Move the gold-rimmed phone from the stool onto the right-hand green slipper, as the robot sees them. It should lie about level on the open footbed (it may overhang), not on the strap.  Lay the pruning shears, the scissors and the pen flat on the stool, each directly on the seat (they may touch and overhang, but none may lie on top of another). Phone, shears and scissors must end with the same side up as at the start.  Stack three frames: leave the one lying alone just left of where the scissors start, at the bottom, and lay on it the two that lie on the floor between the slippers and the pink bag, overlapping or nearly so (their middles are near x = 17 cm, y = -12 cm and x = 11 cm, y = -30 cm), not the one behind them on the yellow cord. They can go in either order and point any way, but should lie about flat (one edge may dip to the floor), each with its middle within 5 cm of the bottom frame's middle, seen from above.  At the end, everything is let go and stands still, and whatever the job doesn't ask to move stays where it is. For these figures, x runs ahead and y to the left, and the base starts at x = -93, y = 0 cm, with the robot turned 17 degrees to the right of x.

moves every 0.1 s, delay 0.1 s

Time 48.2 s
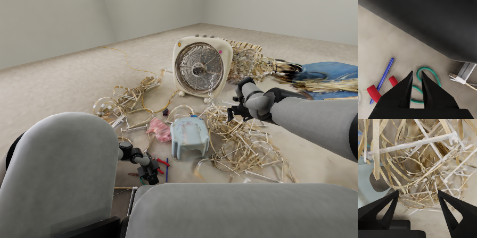C546 R590639384500600508600500502089e566551313 L469677311519592466413500451019e426573273

L492485505502484503506
L491492502501482504507
L493493500501482503505
L494493502502481502506
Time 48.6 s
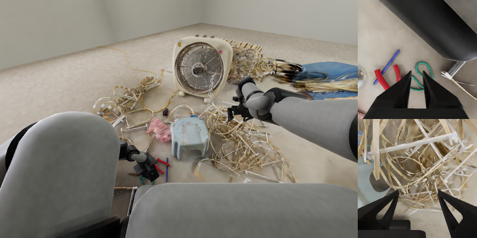C546 R590639384500600508600500502089e566551313 L467670313521594473425498434026e421565270

L493493503502481502500
L493493502501482503506
L495492502501482503505
L495492503502482502506
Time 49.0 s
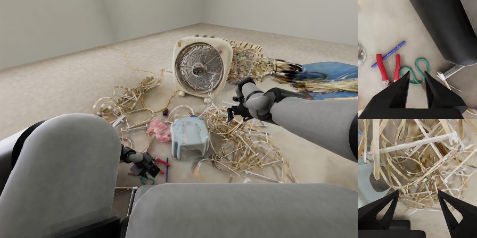C546 R590639384500600508600500502089e566551313 L464667315524595481446497416033e417560266

L494493503502481502500
L493493502502481503506
L495493502502482503505
L495493502501482502506
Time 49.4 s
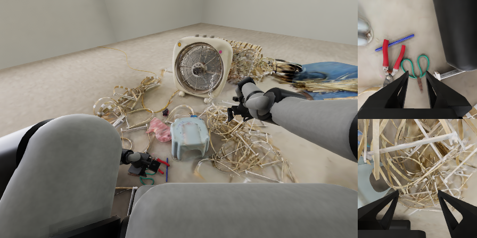C546 R590639384500600508600500502089e566551313 L462664317524597491470499405040e415556264

L494493503501481502500
L497495501501489502500
L500498498
L502500499
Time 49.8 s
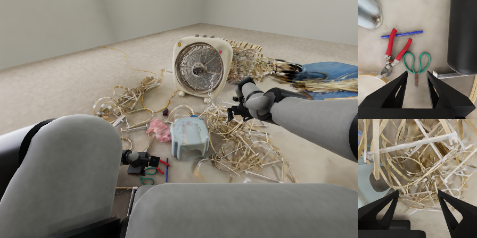C546 R590639384500600508600500502089e566550313 L460662318522597497490499401044e414553263

hold
hold
Re501496501 L499515501
Re500496501 L498530502
L498539501500501499500
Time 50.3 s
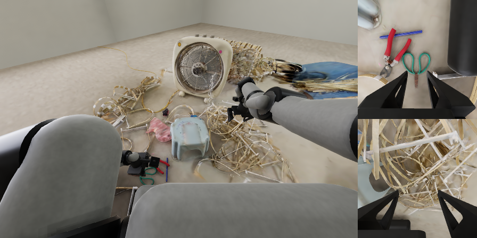C546 R586640383500600507600500503089e563551312 L456666316522598497490499401044e412556262

L503534502
L503530503
L503523502
L502516501
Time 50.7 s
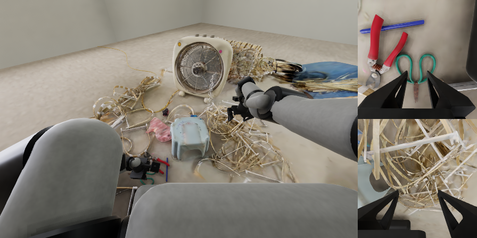C546 R586640383500600507600500503089e563551312 L456679316523597496489499401044e415566262

L501507502
L500503503
L500501503501500500460
L500501503501500500460
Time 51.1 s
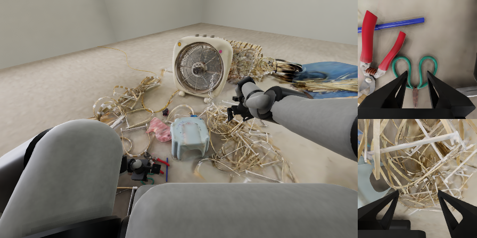C546 R586640383500600507600500503089e563551312 L457682316523597497489499401037e416569263

L500501502500500500470
L499501502500500500473
L499502502500500500473
L499502501500499501474
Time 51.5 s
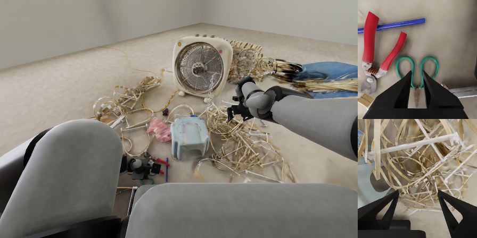C546 R586639383500600508600500503089e563551312 L457681317523597497489500401016e416569263

L499502498500500501494
hold
hold
hold
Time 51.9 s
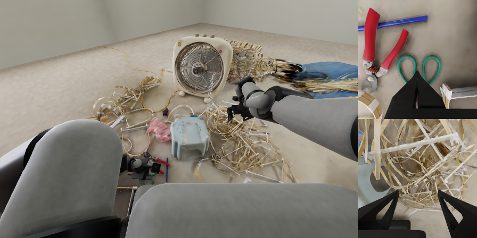C546 R586639383500600508600500503089e563551312 L456682317522597497489500401000e416568263

L500488500
L500476500
L498467502
L495467504
L496480502
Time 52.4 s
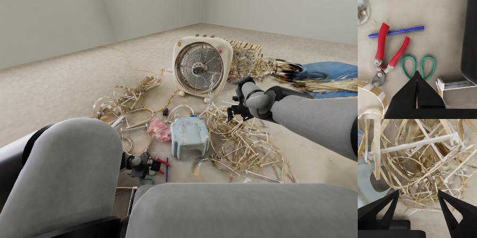C546 R586639383500600508600500503089e563551312 L457673317523597498489501401000e414563262

L498493500
L499500498
hold
hold
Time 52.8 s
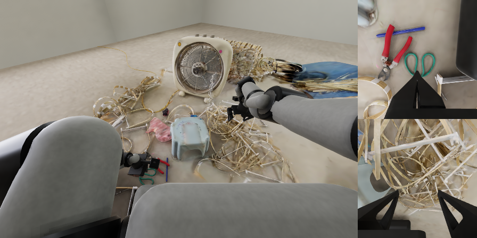C546 R586639383500600508600500503089e563551312 L456669318523597499489501401000e413559262

L500505497499500500523
L499510495499500500523
L499514494499501499540
L498516496499502500525
L500510498500501500513
